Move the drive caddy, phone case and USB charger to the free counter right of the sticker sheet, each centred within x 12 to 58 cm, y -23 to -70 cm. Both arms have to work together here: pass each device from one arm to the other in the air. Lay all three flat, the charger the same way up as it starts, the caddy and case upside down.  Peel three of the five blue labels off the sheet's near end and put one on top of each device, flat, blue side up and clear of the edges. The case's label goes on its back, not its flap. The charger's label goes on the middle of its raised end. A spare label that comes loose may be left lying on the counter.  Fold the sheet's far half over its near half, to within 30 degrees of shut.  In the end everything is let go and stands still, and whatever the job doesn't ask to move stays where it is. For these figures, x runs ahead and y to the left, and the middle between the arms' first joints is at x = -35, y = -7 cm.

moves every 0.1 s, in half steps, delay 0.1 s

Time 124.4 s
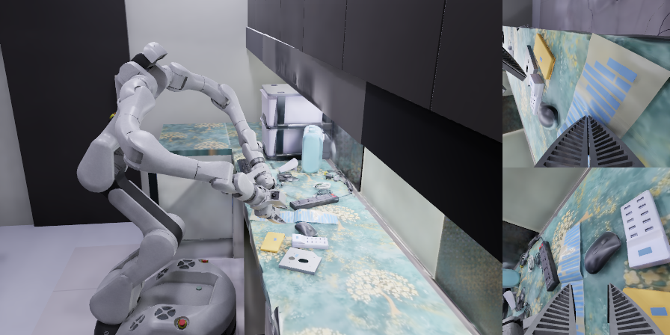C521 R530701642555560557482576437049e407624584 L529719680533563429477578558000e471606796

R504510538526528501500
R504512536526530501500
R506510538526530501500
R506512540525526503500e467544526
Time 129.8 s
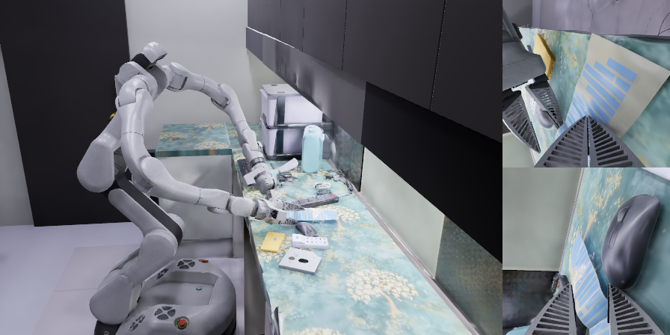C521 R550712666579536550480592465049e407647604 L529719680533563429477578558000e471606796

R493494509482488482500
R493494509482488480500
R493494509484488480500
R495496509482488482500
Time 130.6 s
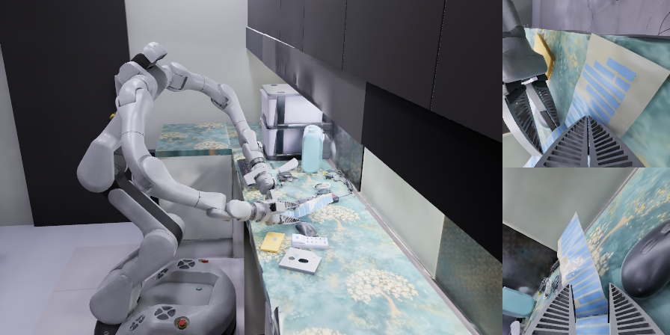C521 R548711668578529555512580441050e407647604 L529719680533563429477578558000e471606796

R493502507478486480500
R499496506480486480500
R499496506480486480500
R502496502489492487500
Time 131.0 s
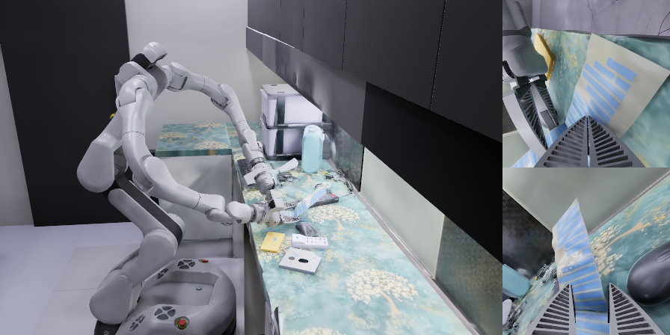C521 R547712669576528559529567431050e408647604 L529719680533563429477578558000e471606796

R502496500
hold
hold
hold
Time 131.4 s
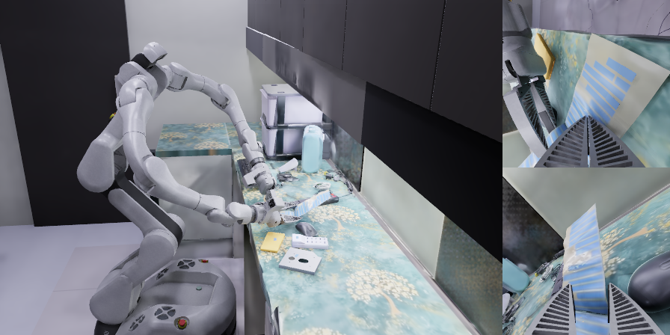C521 R547711669576527559530565431050e409647604 L529719680533563429477578558000e471606796

R499498508487490491500
R498496514476480484500
R499490512476478481500
R501488510476478479500
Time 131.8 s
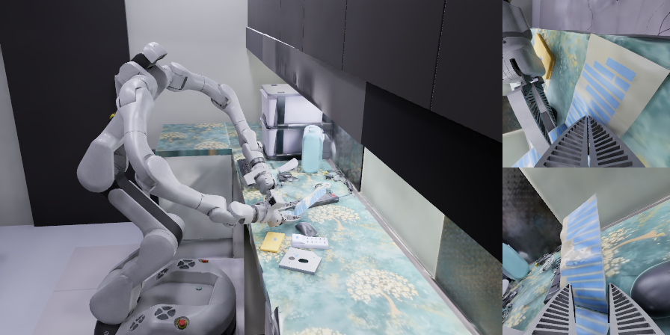C521 R546712670572529563543552427050e411646604 L529719680533563429477578558000e471606796

R503486508474480479500
R503482506474480481500
R500482504474478481500
R500482502474478481500
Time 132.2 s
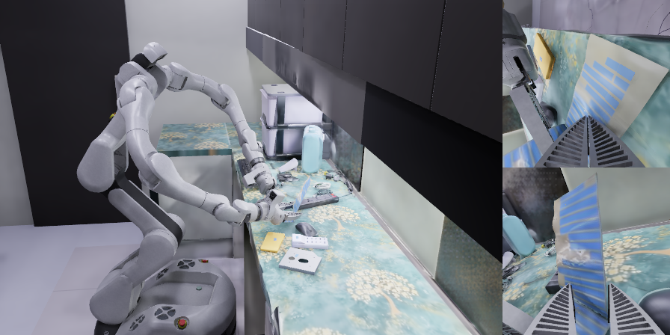C521 R545710672566532568561531427050e414643602 L529719680533563429477578558000e471606796

R498482498474478483500
R496482496474476483500
R492480497474476481500 L493478513
R489480495474478481500 L487454526
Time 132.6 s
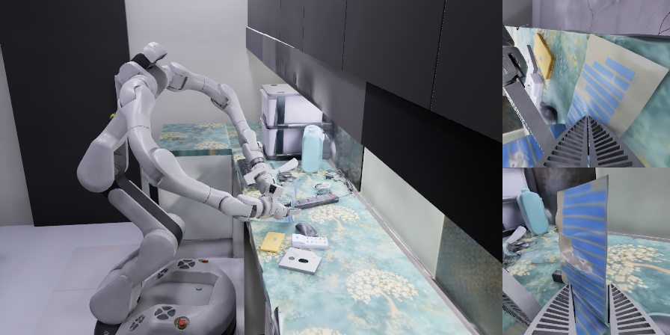C521 R543708671557539572577505436050e417639598 L527717681532563429476577559000e470603799

R482478498476482483500 L494434535500500498540
R478478500478484484500 L496428539500498498540
R482484498483488488500 L498440532500498498540
R484488498483490488500 L498442532498500498526
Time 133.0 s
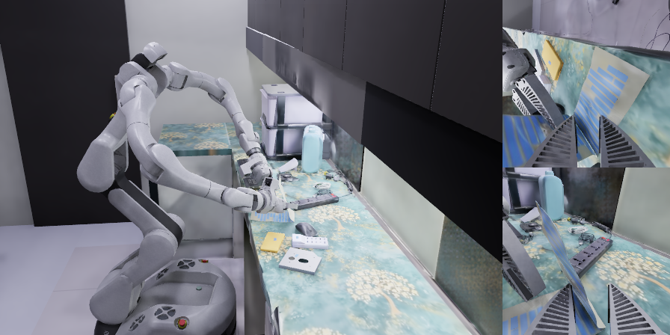C521 R540704672554544572583488446050e416635594 L524706688532563430476577559049e464597808

R480492498480490486500e482490484 L492438537498500498516
R478492498482488486500e482490486 L490434539500500500507
R470504499485488488500 L490432539
R468506499484488486500 L490428537e448468544
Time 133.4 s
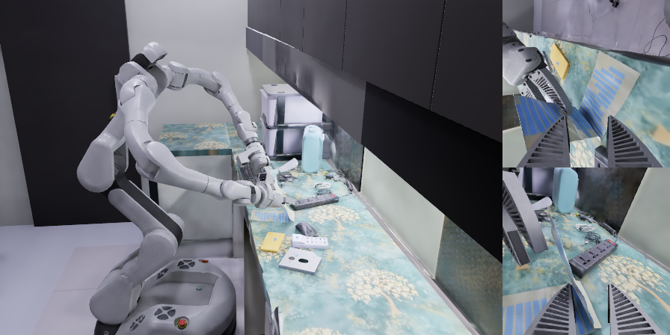C521 R536702671552547571585474454050e414632591 L521696695532564430476577559059e458591815

R468506501484488486500 L492428537e444470542
R462510502482486482500 L487466526
R458510503479482476500 L497486508
R456512503477480476500 L502492498
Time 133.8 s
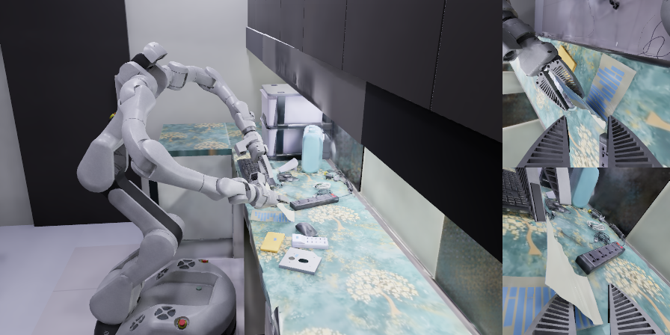C521 R530703672552549570584456469050e411630589 L520688700532564430476577559059e451587820

R458512503478480478500 L502492496
R462516500478480478500 L502492496
R464522500476480481500 L502492496
R466524500476480481500 L502494498
